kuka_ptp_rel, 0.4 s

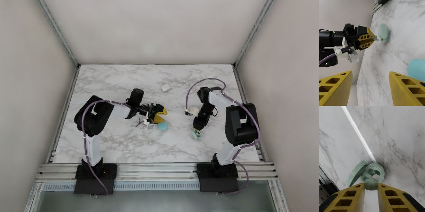R joints 11 98 62 -68 -14 -52, 222 -223 61, -27 20 -94, 81 -48 -34, 19. L joints -30 114 53 23 69 109, 267 -41 105, -24 -95 -21, -24 27 -93, 52. Camera -167 -6 951, 51 -1 -86, -1 -100 1

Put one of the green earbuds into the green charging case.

R: PTP_REL {A1 0.10, A2 0.52, A3 -0.46, A4 1.10, A5 0.02, A6 0.18}
R: GRIP(14.8)
L: GRIP(51.3)
